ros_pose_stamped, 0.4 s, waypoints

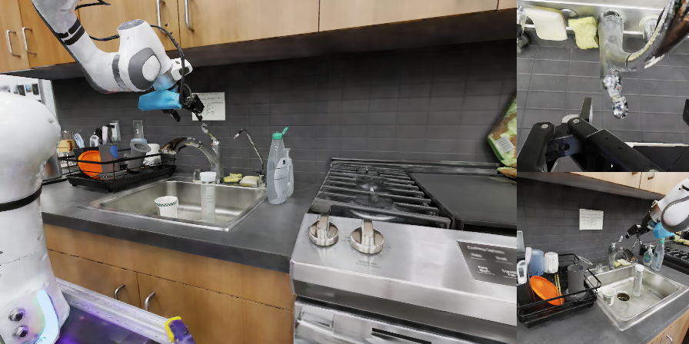R 579 46 270, 71 5 -70, -9 100 -1, 86. Camera -201 -531 275, 91 37 -21, 37 -93 -1
pose: {position: {x: 0.5786, y: 0.0460, z: 0.2703}, orientation: {x: -0.042, y: 0.922, z: 0.012, w: 0.385}}
gripper: {position: 0.0862}

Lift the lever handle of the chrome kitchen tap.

pose: {position: {x: 0.6570, y: 0.0460, z: 0.2444}, orientation: {x: -0.038, y: 0.922, z: 0.010, w: 0.386}}
gripper: {position: 0.0596}
